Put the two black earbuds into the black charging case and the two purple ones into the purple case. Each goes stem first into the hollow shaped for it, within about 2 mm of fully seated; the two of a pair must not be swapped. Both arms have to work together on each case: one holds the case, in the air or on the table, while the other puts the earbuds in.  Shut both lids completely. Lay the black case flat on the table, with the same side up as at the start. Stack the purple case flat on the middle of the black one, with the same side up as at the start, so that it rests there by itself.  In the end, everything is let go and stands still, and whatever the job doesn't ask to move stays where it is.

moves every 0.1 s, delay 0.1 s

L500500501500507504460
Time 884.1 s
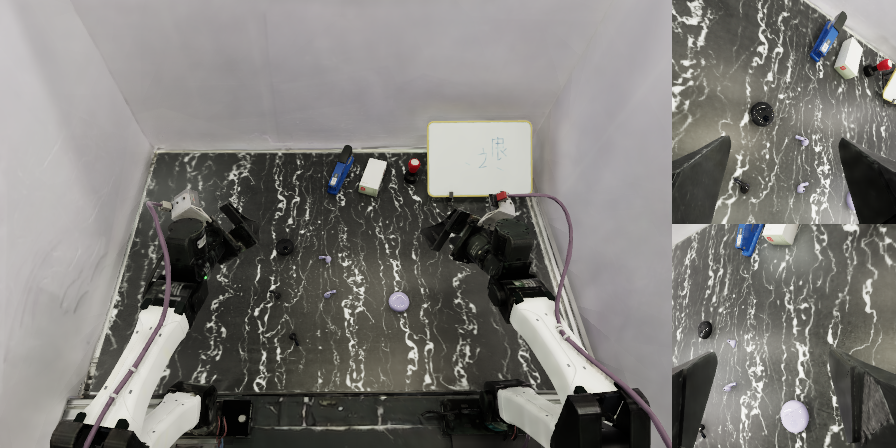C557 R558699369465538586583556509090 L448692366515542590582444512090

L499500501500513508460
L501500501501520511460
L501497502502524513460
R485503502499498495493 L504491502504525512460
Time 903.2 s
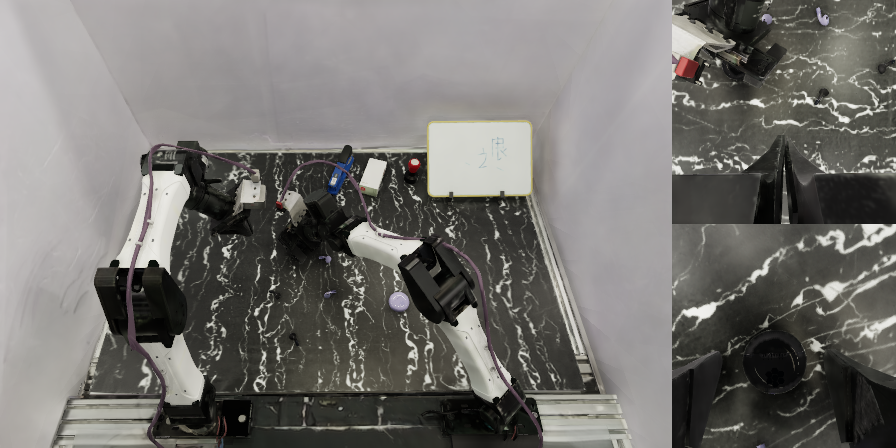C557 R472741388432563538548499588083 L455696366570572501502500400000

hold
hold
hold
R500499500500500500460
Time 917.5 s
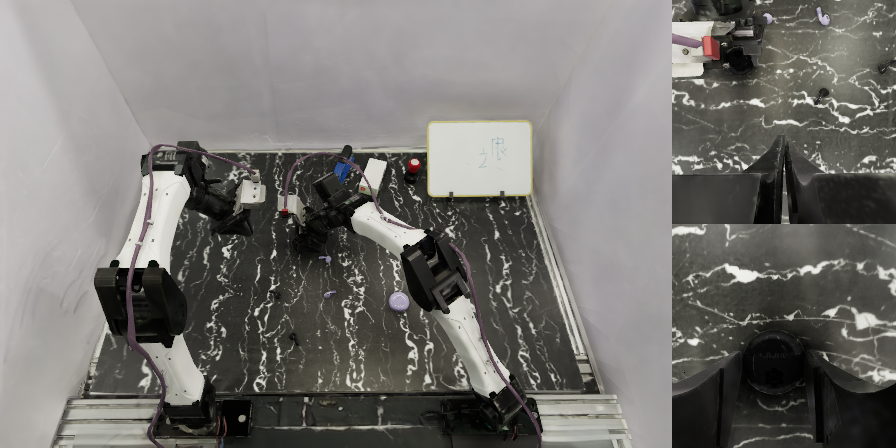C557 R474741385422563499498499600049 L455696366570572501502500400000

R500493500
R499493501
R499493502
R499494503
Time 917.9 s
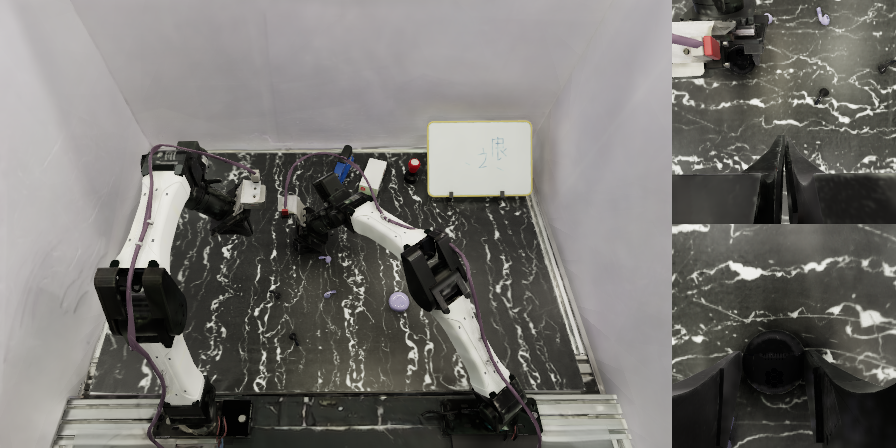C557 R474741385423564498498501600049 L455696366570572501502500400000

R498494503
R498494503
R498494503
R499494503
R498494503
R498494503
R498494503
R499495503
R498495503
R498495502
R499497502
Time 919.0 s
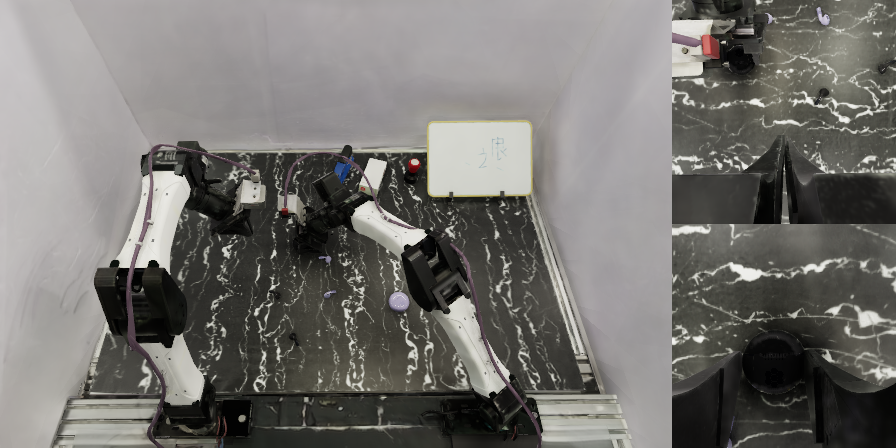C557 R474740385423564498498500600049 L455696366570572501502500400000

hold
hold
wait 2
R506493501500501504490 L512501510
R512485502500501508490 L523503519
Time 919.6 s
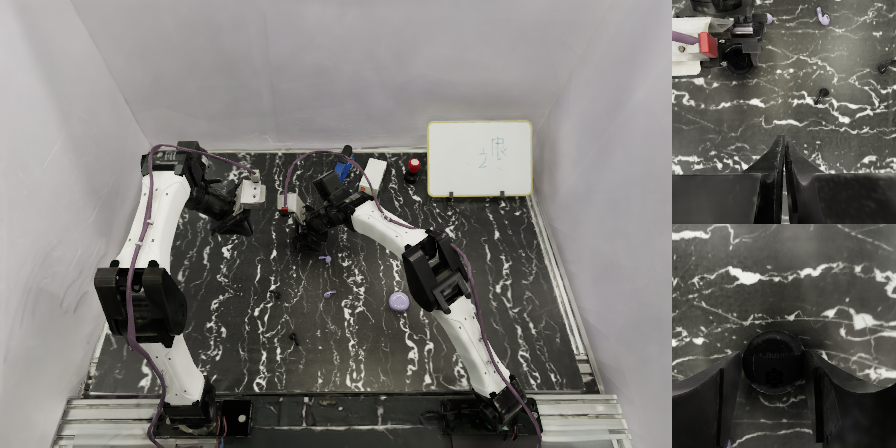C557 R474739385422563499498499600049 L455696366570572501502500400000

R517478501499501512490 L534504529501501500500
R517480502498500511490 L530504524
R521482504498500513490 L530505525
R523488501497499515490 L529506526
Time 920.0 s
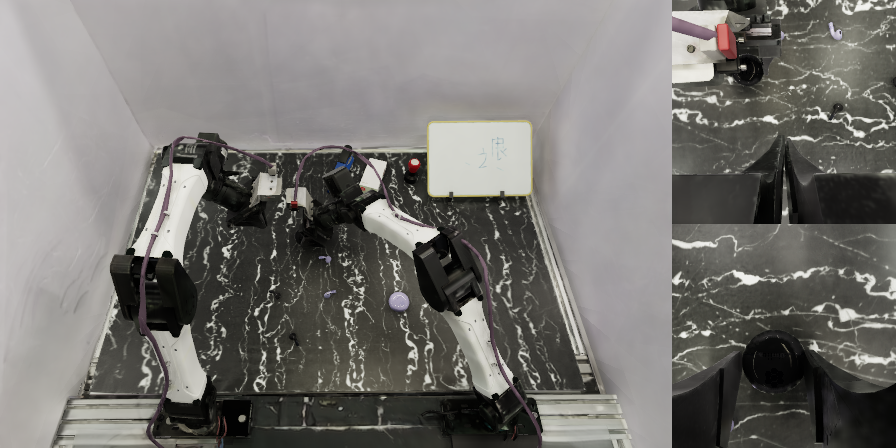C557 R477731387417556502499496600049 L463697372570572499499500400000

R528492495496498516490 L534506532
R521495496496498513490 L528507526
R518488499498498516490 L530510524
R515484499498498518490 L529512524
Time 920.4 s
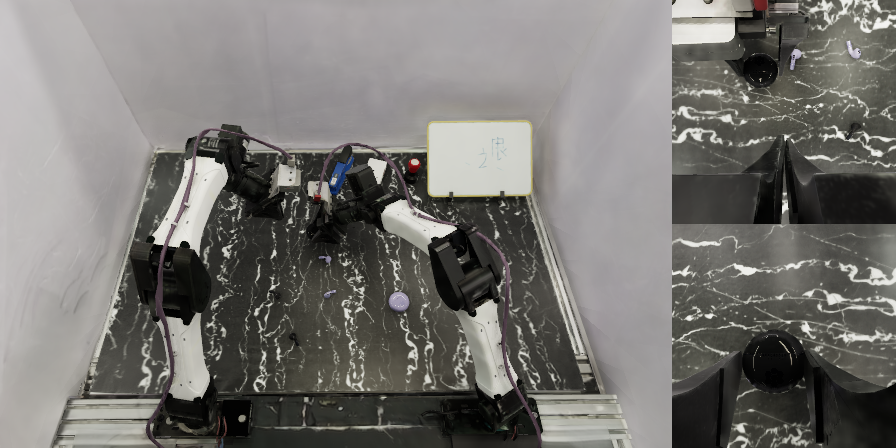C557 R484727388411545502501497600049 L472700379570572499499500400000

R515487495497497518490 L529511525
R509484498497497521490 L529516524
R501483500498497523490 L528518519500499499500
R497488497498497519490 L520512514
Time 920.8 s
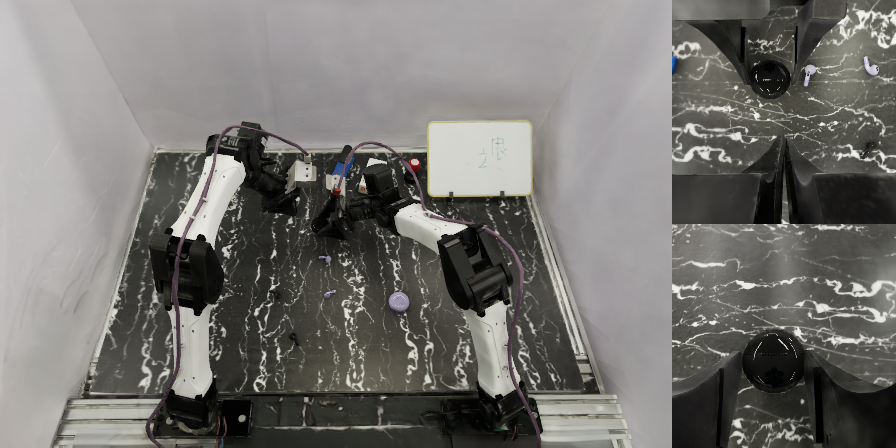C557 R488722389405530503502497600049 L479705385569572499499499400000

R490491495498497518490 L514509512
R487496495497497515490 L510506508
R486504495496498514490 L510505507
R486514494494498511490 L509507505
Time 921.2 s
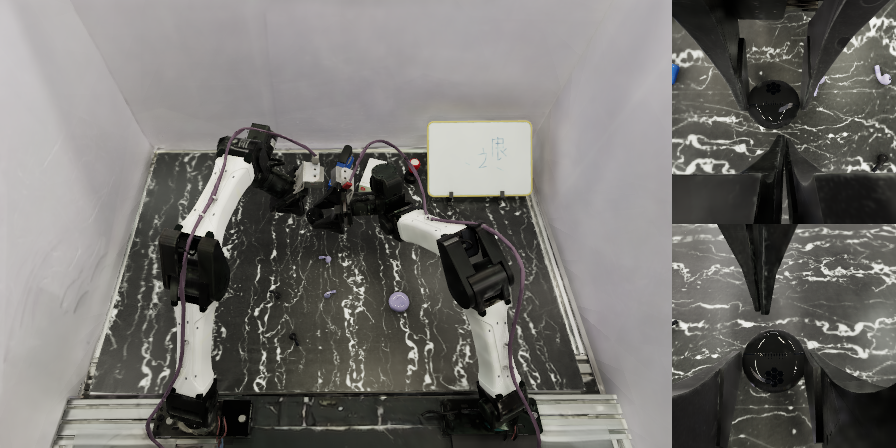C557 R485712390401511502501493600049 L482708388570572499500499400000

R490527494492498507490 L509508502
R489529492493498507490 L509508500
R488526491494497507490 L510507500
R486523491495498509490 L511505499
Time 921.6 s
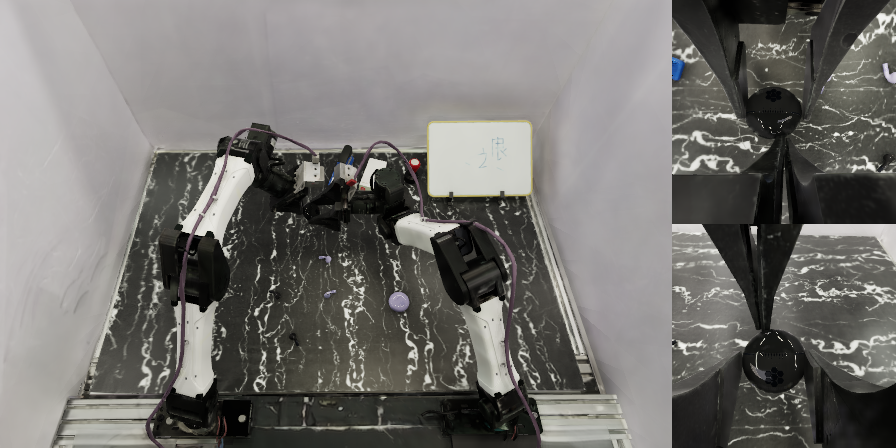C557 R483711391400501502502495600049 L481709389568573501501500400000

R484521490496498510490 L512504499
R483519490496498510490 L512504499
R485517490496498507490 L511503499
R486514490497498505490 L511501500
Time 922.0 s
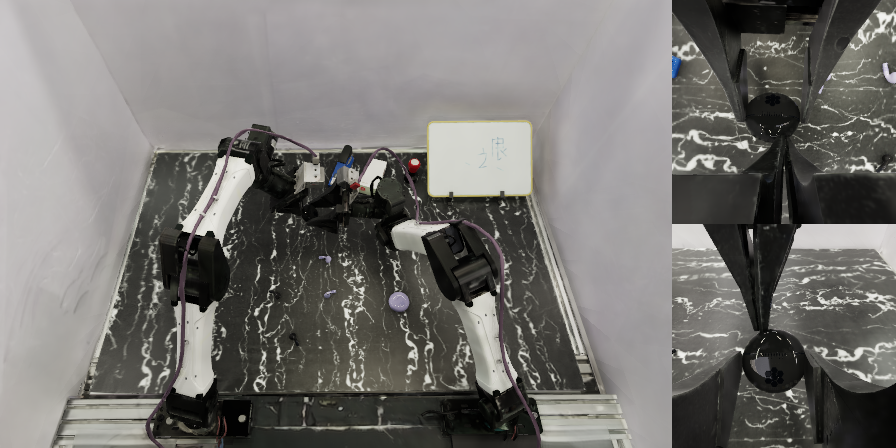C557 R482713391400493502502498600049 L481710388568573501502499400000

R486511491498498503490 L510499501
R486510491 L509499501502501498500
R486509492 L509499501502502498500
R486510492 L509499501502502498500
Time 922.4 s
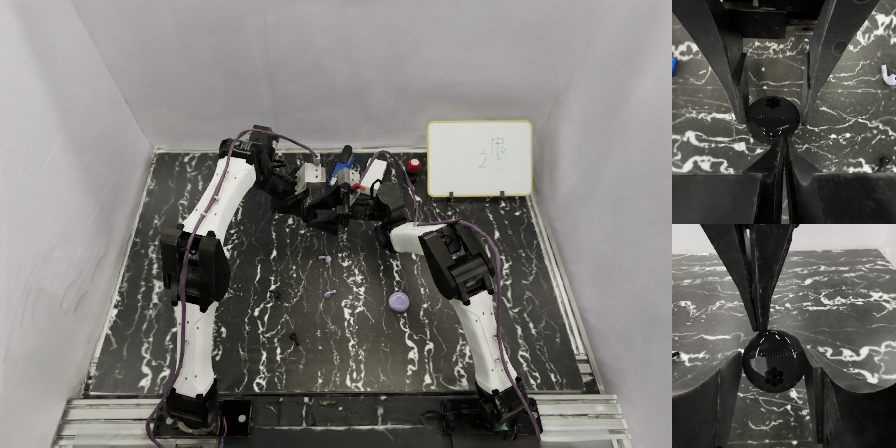C557 R482714391400491502502500600049 L482711388568573501503498400000

R486508492 L509497501502502498500
R486508492 L509497501502502498500
R486508492 L513496503502503497500
R486508492 L516495506503504496500
R486508492 L519494508503505496500
R486508491501498502490 L522493510503506495500
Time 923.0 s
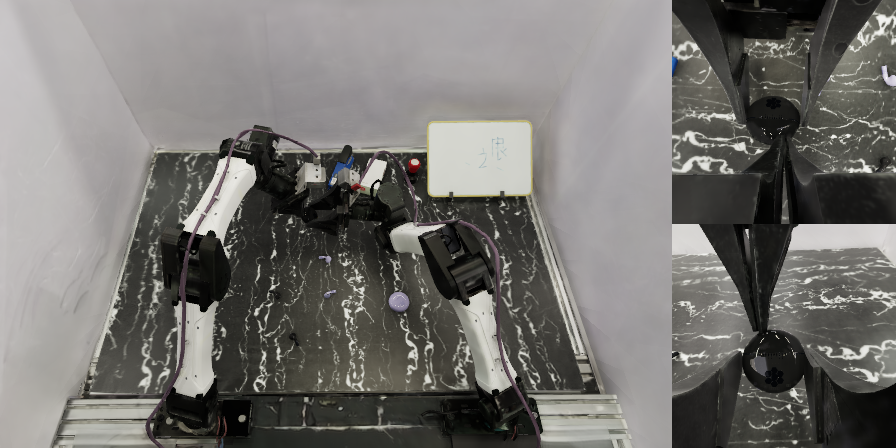C557 R482714391400491503503501600049 L482710389568573501503498400000

R486508490501497501490 L517496508502505496500
R485509488501496501490 L512499506502505496500
R483509485501495501490 L508502503502504496500
R483509485501495501490 L506503503503504495500
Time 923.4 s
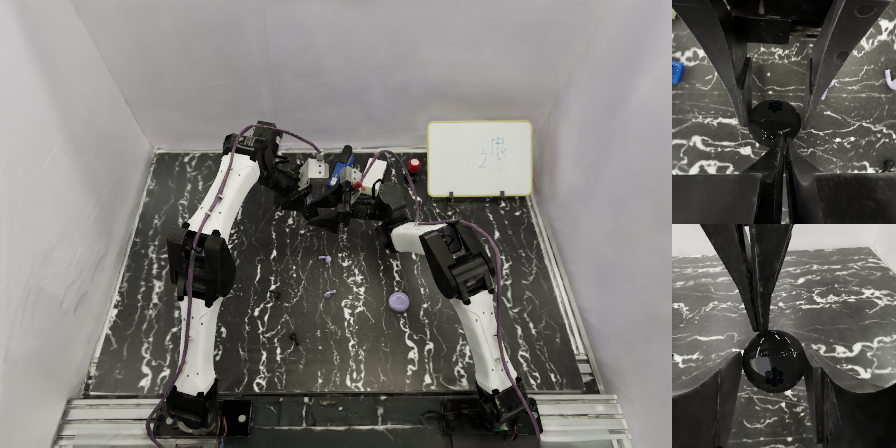C557 R483714393401491505505501600049 L483710390568573500502498400000

R483509485501495501490 L505505503503504496500
R484508486501495501490 L504505503503504496500
R485503487502495502490 L502502504503504496500
R493502494502498501490 L497503503502503498500
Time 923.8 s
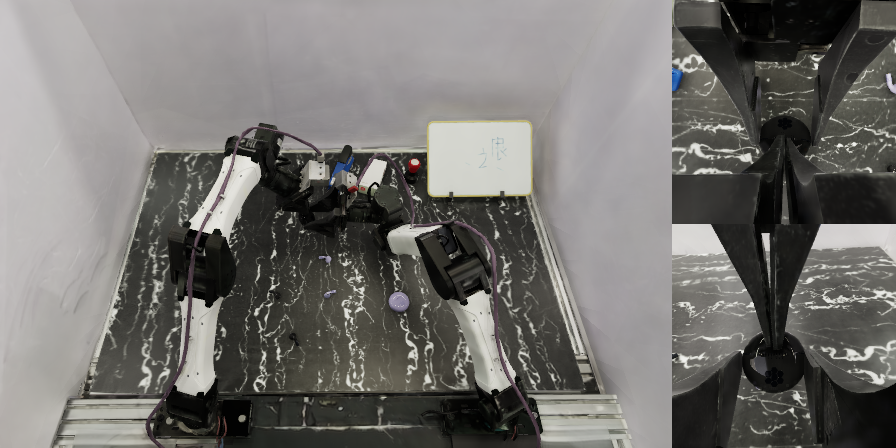C557 R478714388401489500500499600049 L485711391570571499500498400000

R508513508497503499490 L491504501
R512515510496503498490 L489505504
R510515508496503498490 L488504503
R509513508496503498490 L486502503
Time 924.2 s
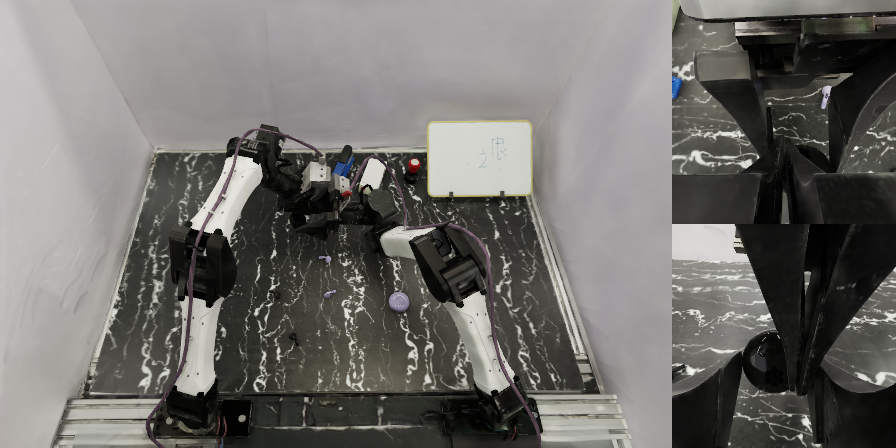C557 R476713386401487497497496600049 L486712390571570498498499400000

R508511507496503498490 L485499503
R505510505496502498490 L484498502
R503508502496501498490 L484497501
R500508500497501498490 L485495500
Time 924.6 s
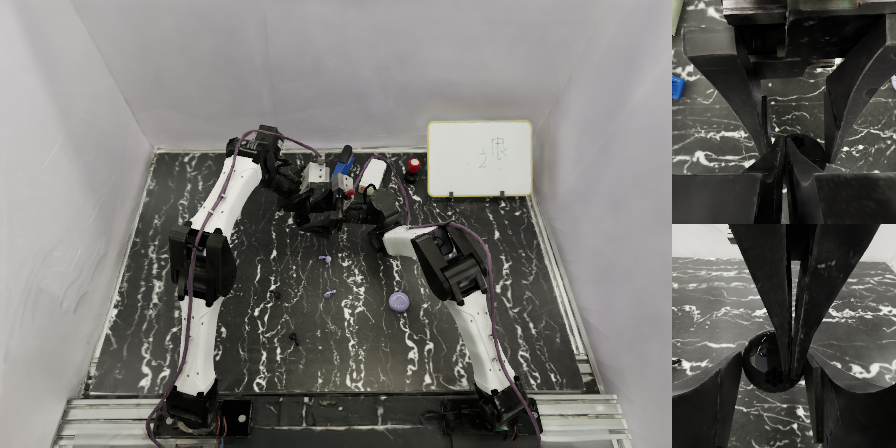C557 R478714388401488498499497600049 L485712391571570498497500400000

R499507499497501498490 L484491499
R500504499 L482487499
L480484500
R499498500 L479483500
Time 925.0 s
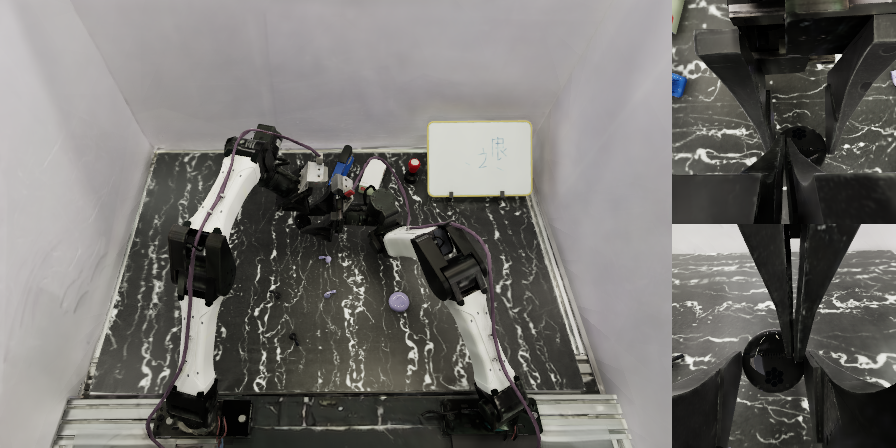C557 R478717388401490499499501600049 L484711391571570498497501400000

R499496501 L481487499
R499495501 L484491497
R498495500 L486495496
R499495500 L488495496
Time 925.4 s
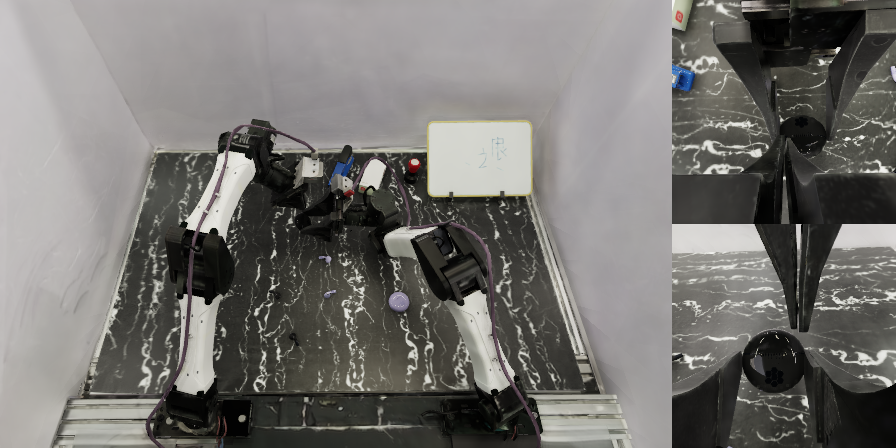C557 R478717388400490500500501600049 L482709392572570499497501400000

R499495499 L488495498
R499496499 L488495498
R499496499 L489495499
R499496499 L492497499
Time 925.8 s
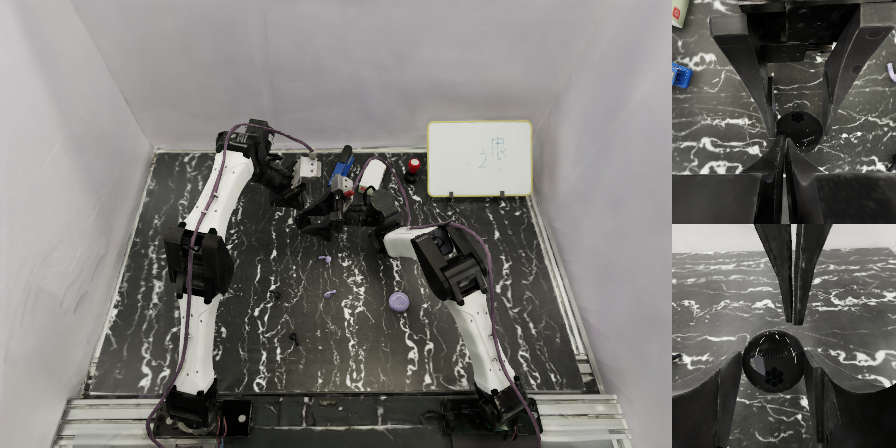C557 R478717388400490500500501600049 L481708392571570499497501400000

R500496500 L497498498
R500496500
R500496500
R499496500
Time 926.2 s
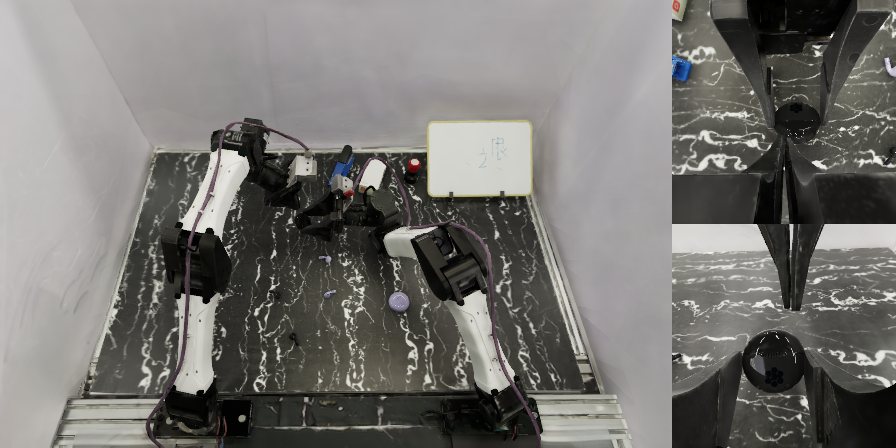C557 R478717388400490500500501600049 L479707391571570498498500400000

R500496500
R500496500
R500496500
R500496500
R500496500
R500496500
R499496500
R499497500
R500497500
R500497500
R500497500
R500497500
R500497500
R500497500
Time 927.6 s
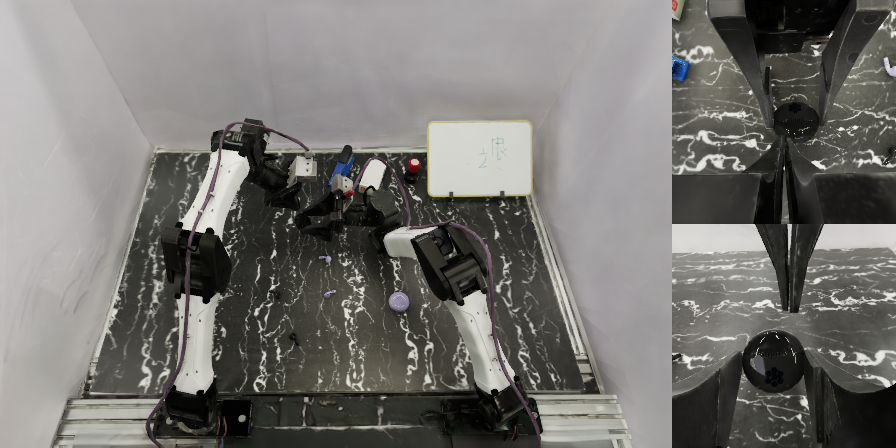C557 R478717388400490500500501600049 L479708391571570498498499400000

R500497500
R498498499 L506499498501499500500
R497499499500499501490 L510500496
R497500498 L513498495
R497501499 L514489497504498500500
R497501499 L511485499505498500500
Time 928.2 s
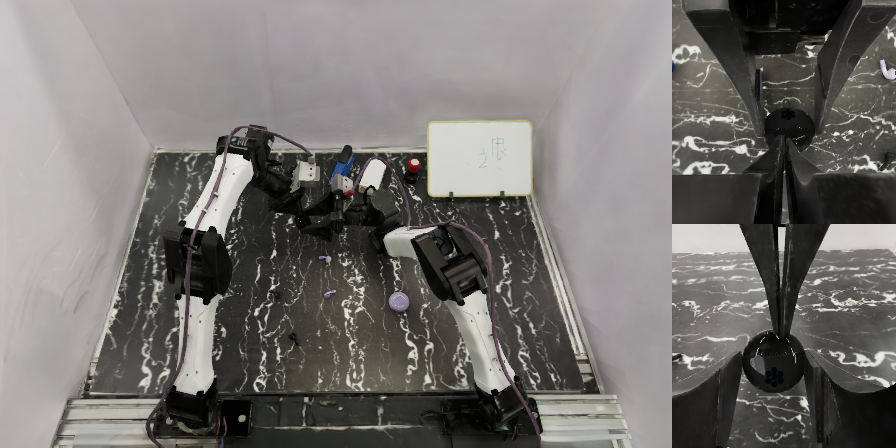C557 R478716388401490500500500600049 L481712389571570496498496400000

R497502499 L508489500505498501500
R497503499 L506491503505498501500
R497504499 L505494503505498502500
R497504499 L505495503505497502500
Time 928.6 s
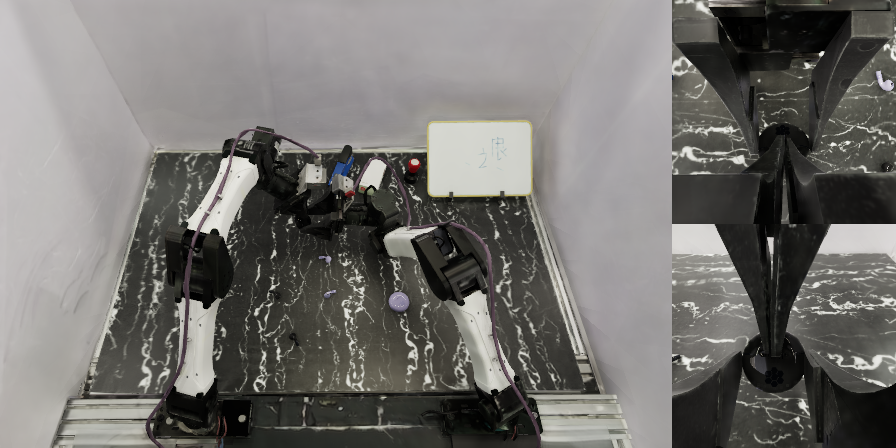C557 R478716388401489500500499600049 L484711388571570496498496400000

R497504500 L503493503505498502500
R497504500 L500490504505498502500
R498504501 L498487506506498502500
R500506501 L497487505505498502500
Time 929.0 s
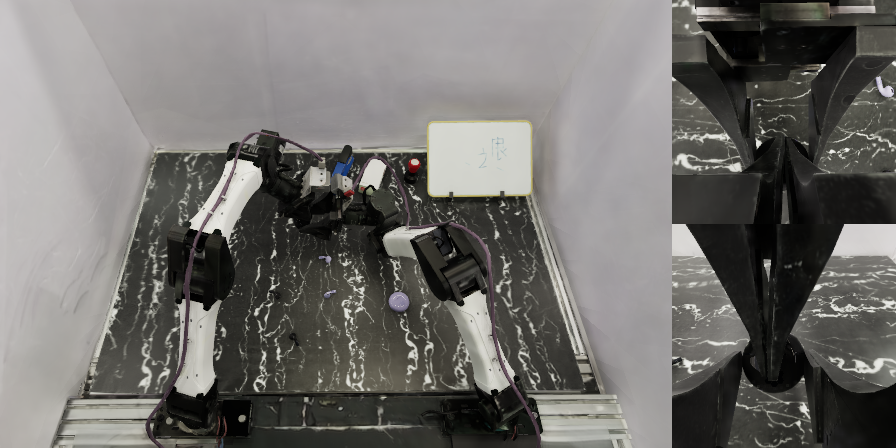C557 R477715388401489499499499600049 L486713387572570496498496400000

R500507501 L496487505505498502500
R501508501 L496488505505498502500
R501508501 L496488505505498502500
R501507500 L497491504504499502500
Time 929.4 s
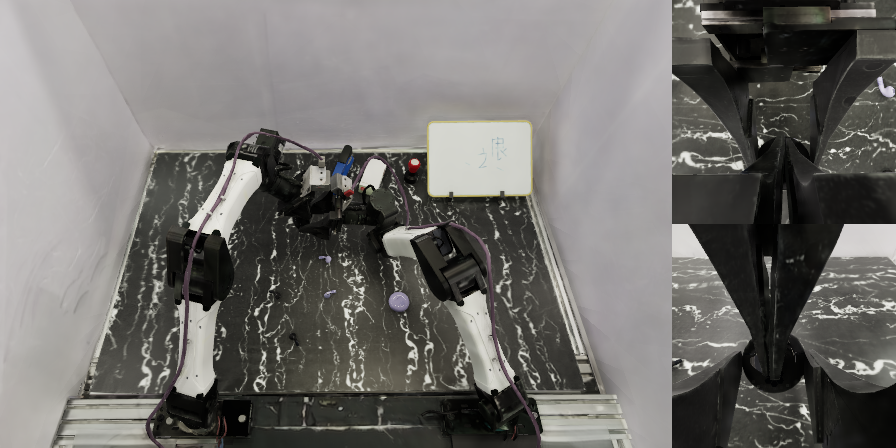C557 R477715388401488499499499600049 L486712388571570498499498400000

R501507500 L498496503
R501507500 L499501502
R501507500 L500502502
R501506500 L501501501
